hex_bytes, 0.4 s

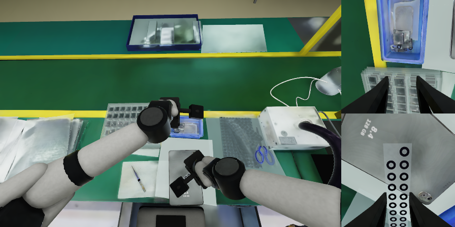R 80 575 65, -4 100 1, -59 -3 81, 27. L -5 495 244, 14 97 20, -6 21 -97, 33. Camera 652, -2 88 47, 100 3 0

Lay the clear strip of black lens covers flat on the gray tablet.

9AB84A8AA8578524AAB8E800800800800800800A2A
